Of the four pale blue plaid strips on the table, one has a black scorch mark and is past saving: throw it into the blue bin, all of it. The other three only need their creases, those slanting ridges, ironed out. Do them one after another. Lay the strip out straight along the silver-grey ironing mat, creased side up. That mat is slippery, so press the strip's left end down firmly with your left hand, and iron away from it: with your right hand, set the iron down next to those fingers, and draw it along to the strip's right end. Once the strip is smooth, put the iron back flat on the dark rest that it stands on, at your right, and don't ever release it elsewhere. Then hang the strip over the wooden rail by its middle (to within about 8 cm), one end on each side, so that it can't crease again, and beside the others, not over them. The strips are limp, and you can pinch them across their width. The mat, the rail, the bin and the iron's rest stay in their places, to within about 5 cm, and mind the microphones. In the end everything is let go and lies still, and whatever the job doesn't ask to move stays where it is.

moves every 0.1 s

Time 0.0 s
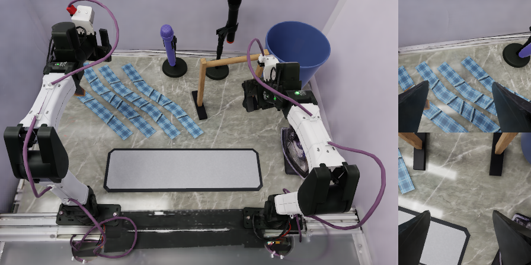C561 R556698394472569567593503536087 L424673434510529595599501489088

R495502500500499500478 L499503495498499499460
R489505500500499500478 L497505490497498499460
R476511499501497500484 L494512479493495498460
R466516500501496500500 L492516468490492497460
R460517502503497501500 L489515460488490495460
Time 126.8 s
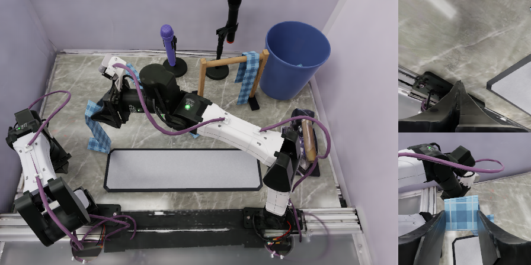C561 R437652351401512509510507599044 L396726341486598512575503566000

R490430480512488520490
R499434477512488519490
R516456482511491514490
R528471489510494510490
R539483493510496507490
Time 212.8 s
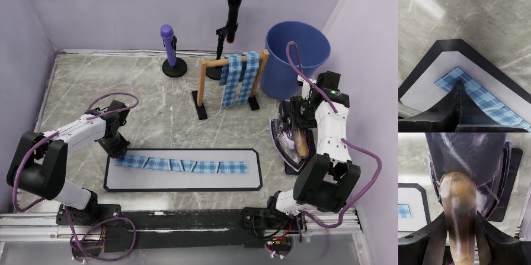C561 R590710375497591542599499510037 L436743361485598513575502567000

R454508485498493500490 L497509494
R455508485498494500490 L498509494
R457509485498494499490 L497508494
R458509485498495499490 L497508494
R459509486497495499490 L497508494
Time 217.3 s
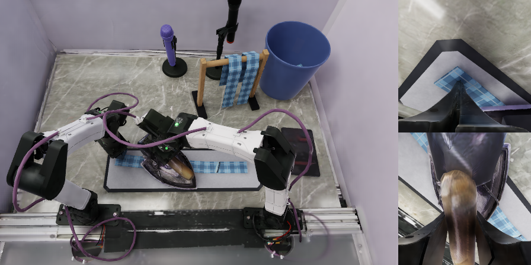C561 R481723350469592524562501578037 L436743361485598513575502566000

R571523495497498482490 L497509494
R570523493497496483490 L497509494
R576523490497494484490 L497508494
R569523490496495483490 L497508494
R570523490496495483490 L497509494
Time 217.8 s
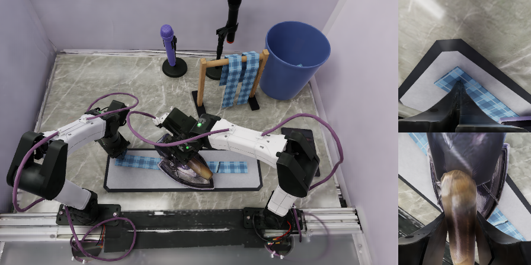C561 R495723350470592523561501579037 L436743361485598513575502566000

R569523489496494484490 L497509494
R574524487495492485490 L497508494
R568524488495494484490 L497509494
R567524488494494484490 L497508494
R566524486494493485490 L497508494
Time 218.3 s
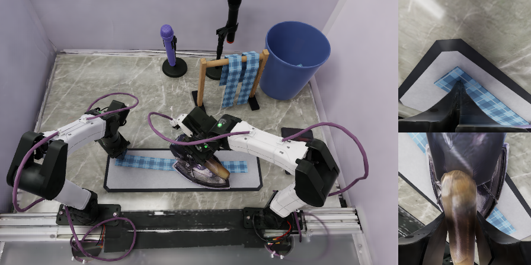C561 R508723350469593522557500582037 L436743361485598513575502566000

R571524484493492487490 L497509494
R576524483492492488490 L497508494
R577524482491492488490 L497509494
R575523480490491489490 L497508494
R570524478489490490490 L497508494
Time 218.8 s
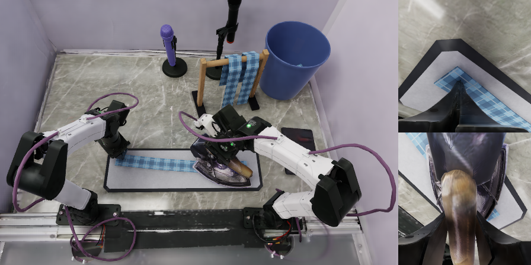C561 R528723350468592521555500584037 L436743361486598513575502566000

R567522477488489491490 L497508494
R565521476487488492490 L497509494
R561520475487487493490 L497509494
R549509481491488499490 L497508494
R537497487495488505490 L497508494
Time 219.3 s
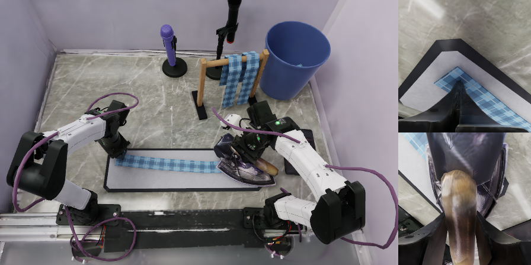C561 R549723351469593520552500585037 L436743361486598513575502566000

R531484492495495506490 L497509494
R526472497495501507490 L497508494
R526472503495509506490 L497508494
R528478507496515505490 L497508494
R531492509495518504490 L497509494
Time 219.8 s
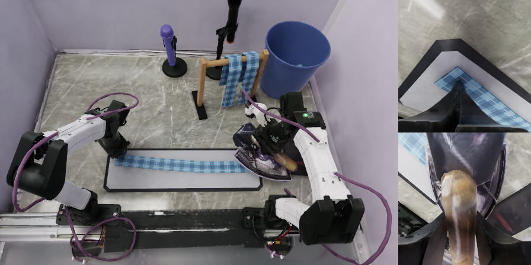C561 R563712355470591528564498577037 L436743361486598513575502566000

R534503508493520504490 L497509494
R535507509492522504490 L497509494
R536507512493524504490 L497508494
R537504516495525504490 L497508494
R539502520497526503490 L497509494
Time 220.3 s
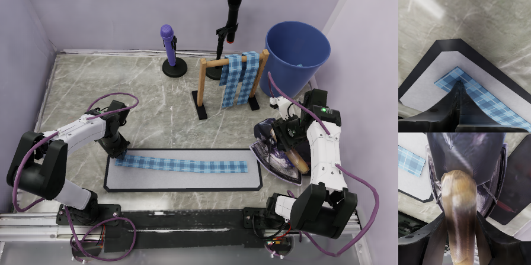C561 R579712358478592533585501553037 L436743361486598513575502566000

R541501524499526502490 L497509494
R542502525500527501490 L497508494
R543502525500527501490 L497508494
R543503524500528501490 L497508494
R544504524500528502490 L497508494
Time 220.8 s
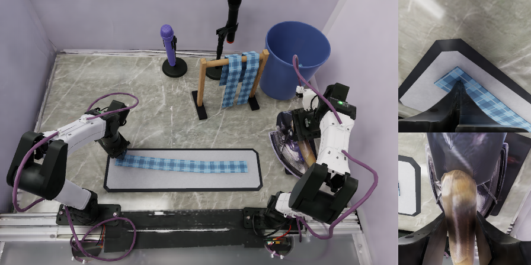C561 R595712366491592539597500523037 L436743361486598513575502566000

R544505524500528501490 L497508494
R532505519500521501490 L497508494
R523514515500514501490 L497509494
R514522511501508501490 L496508494
R510527508500505502490 L496508494
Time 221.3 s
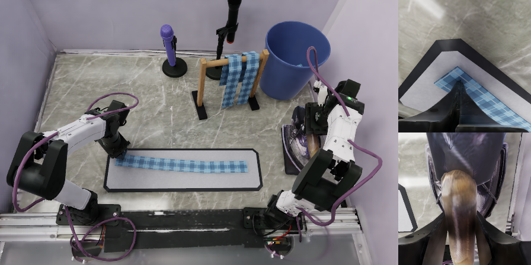C561 R605713371501591541600498502037 L436743361486598513575502566000

R508528506499504502490 L497509494
R505531503498503502490 L497508494
R502532500497502503490 L497508494
R501531498497501502490 L497508494
R501529498497501502490 L497508494
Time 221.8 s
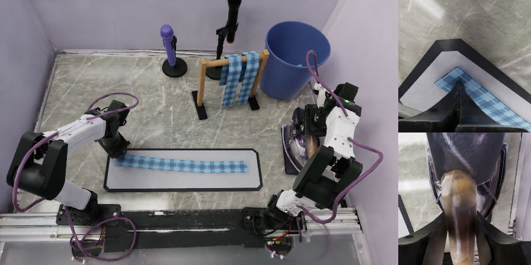C561 R606718372501591542600499500037 L436743361486598513575502566000

R502528499498501502490 L497508494
R502527500 L497508494
R502527500 L497508494
R502525499498501502490 L497509494
R502522499498501502490 L497508494
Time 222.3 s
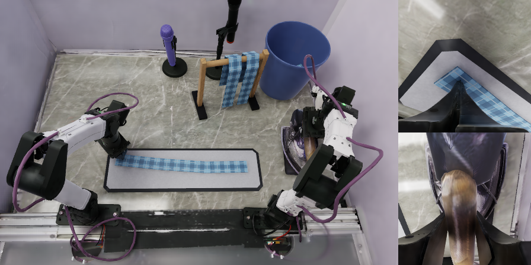C561 R606721372501591542600499500037 L436743361486598513575502566000

R501520498497501502490 L497508494
R501519498497501502490 L497508494
R501518498497501502490 L497508494
R501518497497501502490 L497508494
R500516497497501502490 L497509494
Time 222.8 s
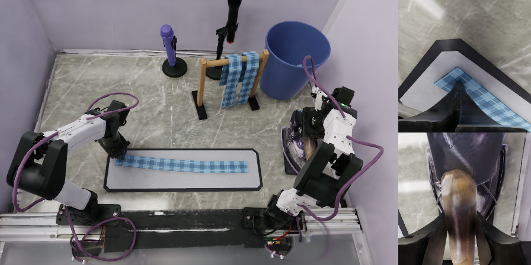C561 R607723373502590543600499499037 L436743361486598513575502566000

R500513495497501502490 L497509494
R498510493497500502490 L496508494
R498509491496500502490 L497508494
R498509491496500502490 L497509494
R498508492496500502490 L497509494
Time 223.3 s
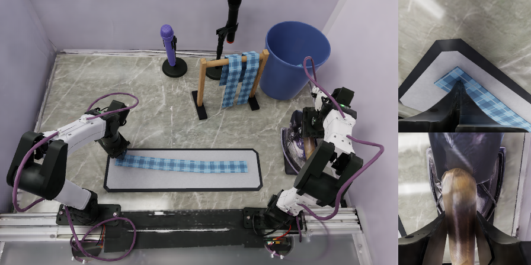C561 R607724374502590544600499499037 L436743361486598513575502566000

R497508492496500502490 L497508494
R497508492496500502490 L497508494
R497508492496500502490 L497509494
R497508492496500502534 L497508494
R497508492496500501534 L497508494
R497508492496500501532 L497508494
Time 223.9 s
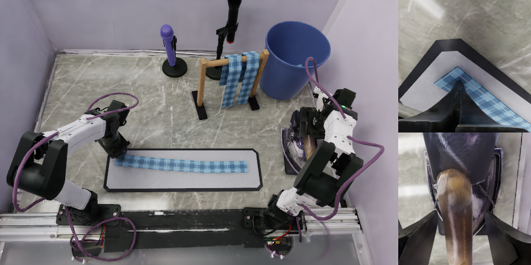C561 R608724374502589545600499498068 L436743361486598513575502566000

R494507491495499502500 L496508494
R492506492494499502500 L496509494
R493505493495499502500 L497508494
R494504493495499502500 L497508494
R495495494496499502500 L497499494
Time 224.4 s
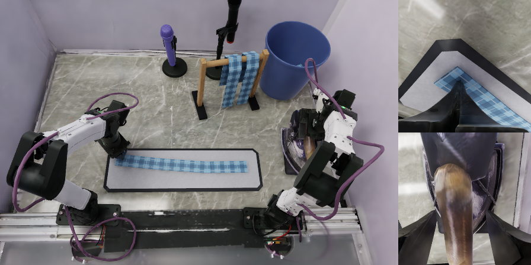C561 R608725372502590543600499497070 L436743361486598513575502566000

R496484496497499501500 L497490494
R498462499 L491475491
R500440504 L485459488
R491436504503497499500 L474458485
R479444498502495501500 L466464482
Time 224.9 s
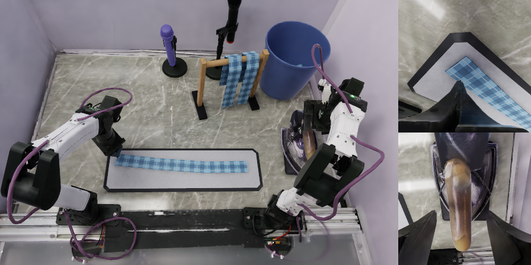C561 R607712373501591542600499499070 L431735360485598514574501568000

R463468490501490503500 L460479474
R455479488502487504500 L459488469495502500500
R452485490504486504500 L460493467494504500500
R450492490505484505500 L461494466495505499500
R449498490504484505500 L462494468496506499500
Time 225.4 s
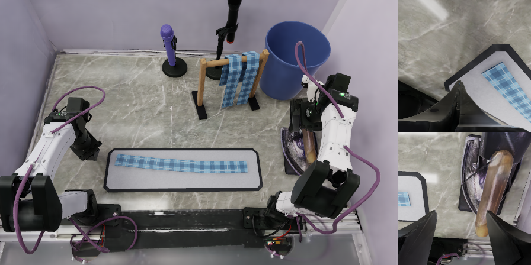C561 R592706370493591542599501515070 L414729353484598514570502571000

R450501491504483506500 L463494469496506499500
R451501493505483506500 L464494470496507499500
R451502494506484506500 L465495471496508498500
R452503495507484506500 L471495474497508498500
R452503497508484506500 L476495478498508497500
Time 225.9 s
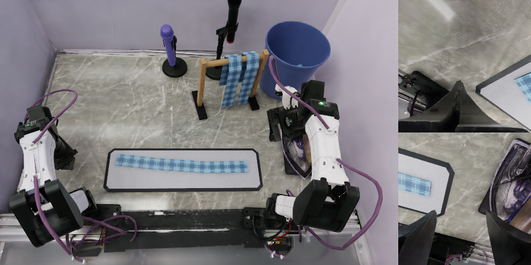C561 R573709365480590539593505538070 L398727344482598511569505572000

R453503500508485506500 L488496486499509497500
R453505501508485507500 L497496493500508498500
R452506502508486507500 L502496498501506498500
R452507502508486508500 L504496499501504498500
R452506502508487508500 L504496500501503498500
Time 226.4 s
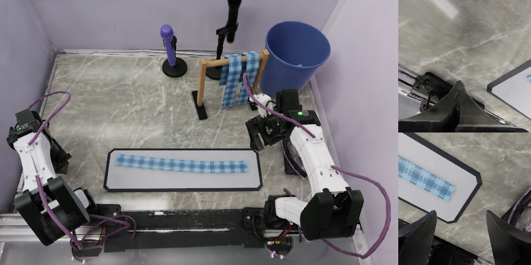C561 R557715361468588536581506558070 L395727341484598510573505568000

R452505503508487509500 L504496500
R452505502508487509500 L503496500
R451505502508487509500 L502496501
R450505502508487509500 L500497502
R450505502508487510500 L499498502
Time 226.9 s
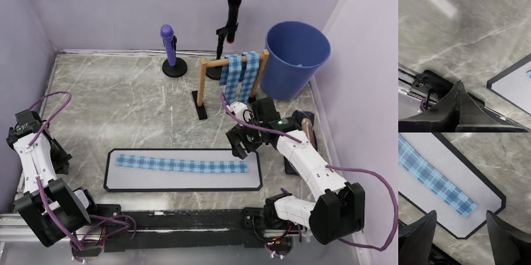C561 R540720358458585532567506574070 L396727341486598511574503567000

R450505503507487510500 L499499502
R450507503506487510500
R448508502505486509500
R447508501505486510500
R447507500506485510500
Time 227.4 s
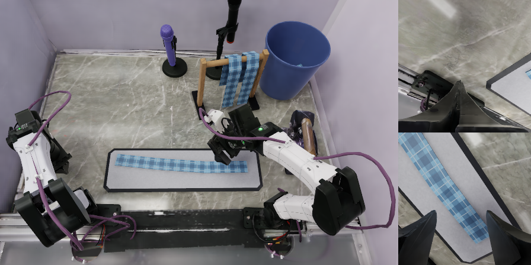C561 R524726356449582526551505586070 L396726341486598511575503567000

R447507500506486510500
R447506500505485510500
R446506500505485510500
R446506500505485510500
R445504500506484511500
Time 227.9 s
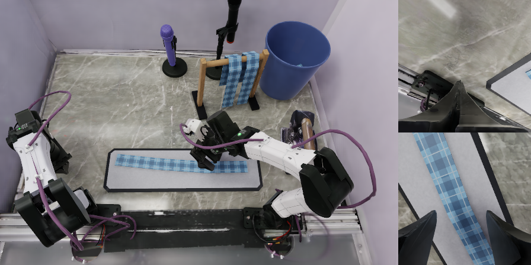C561 R509733353442580516533505594070 L396726341486598511575503567000

R444502500506483512500
R445499501507483512500
R454493504506487511500
R455488506507488512500
R457484508507489512500
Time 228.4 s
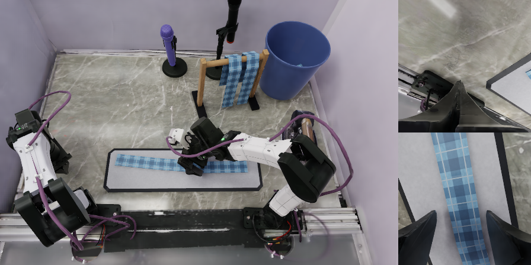C561 R497739350438578508518504598070 L396726341486598511575503567000

R458485507506489512500
R461487505505490511500
R468486506505492510500
R470485506504493510500
R471484506504494509500
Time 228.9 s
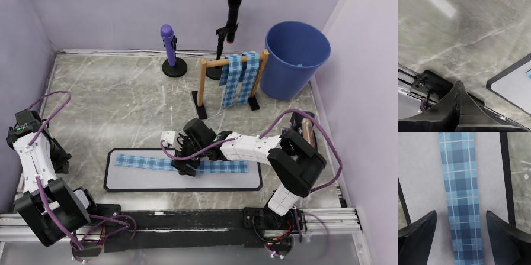C561 R491741350436576505510502599070 L396726341486598511575503567000

R471485505504494509500
R472486504504494509500
R472487504503494509500
R473486505503494509500
R475485506503495509500
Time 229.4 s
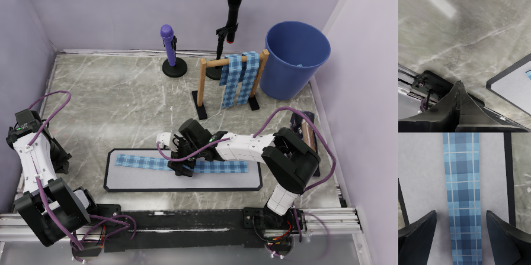C561 R487742350435576503506502600070 L396726341486598511575503567000

R478484505503496508500
R480483505503496508500
R481483505503497508500
R481484505503497508500
R482484505502497508500
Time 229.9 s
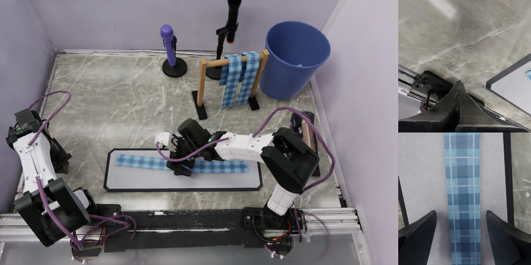C561 R486741350433574503504501600070 L396726341486598511575503567000

R483486505502497507500
R488490503501498505500
R495496501
hold
R501502499
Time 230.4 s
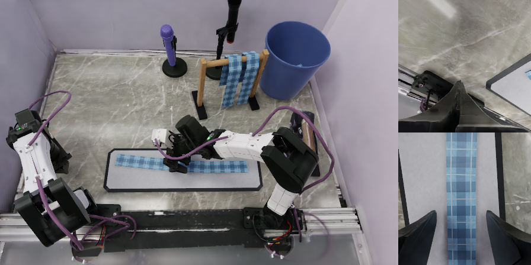C561 R482737351429570502502499600070 L396726341486598511574503567000

R502502499
R502502500
R502501500
R502501500
R502501500
R502501500
R502501500
R502501500
R502501500
R501501499
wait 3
R501501500
R501506500
R501510500
R501511500
R501513500
R501513500
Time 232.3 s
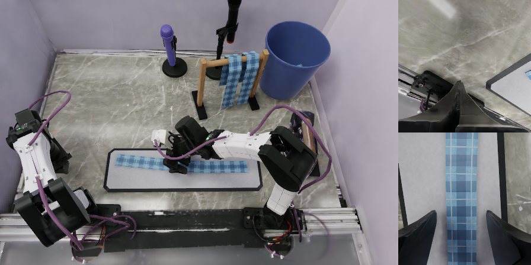C561 R482739351429571502502500600070 L396726341486598511574503567000

R501514500
R502515499
R502515499
R501512500
R501509500
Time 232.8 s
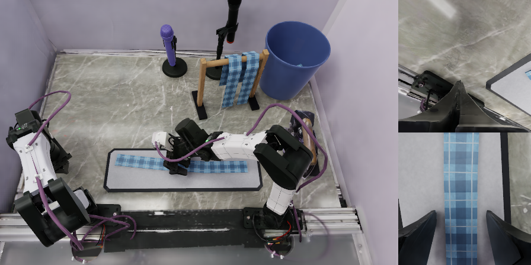C561 R482742351430571501502500600070 L396726341486598511574503567000

R501506500
R502505500
R502505499
R502506499
R502505499
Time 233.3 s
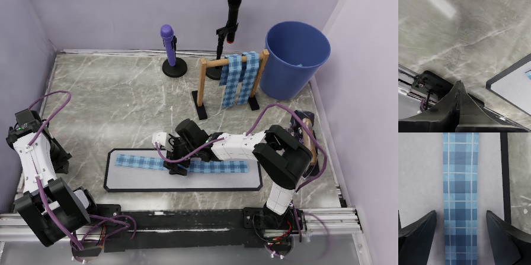C561 R482743351429570502502499600070 L396726341486598511574503567000

R502504500
R502504499
R503504499
R503504499
R503504499
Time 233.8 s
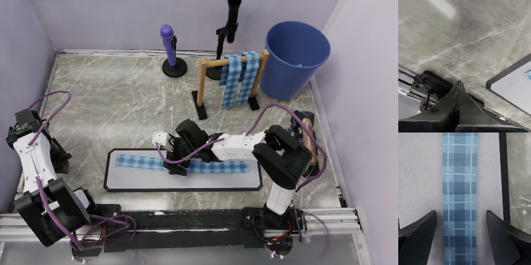C561 R481743351428569502502499600070 L396726341486598511574503567000

R503503499
R503503499
R503503499
R503503499
R502503498
R502503498
R502503498
R503503499
R503503499
R502503499
R502503498
R502503499
R502503499500500499460
R502503499500500499460
R502503498499500499469
R502503497498500499485
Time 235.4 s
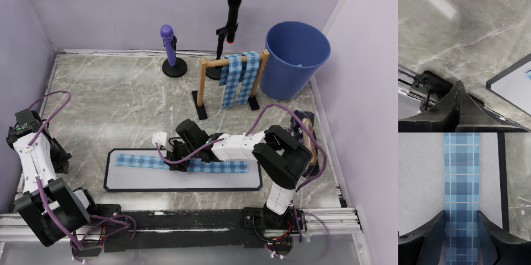C561 R481743352428569503502497600044 L396726341486598511574503567000

R503503497498500499485
R502503497498500499485
R502503497
R502503497
R502502497
R502502497
R502502497
R502503497
R502502497
R502502497
R503493498500502500490
R503483498500505501490
R507461503502511504490
R510438507505516506490
R513418517508520510490
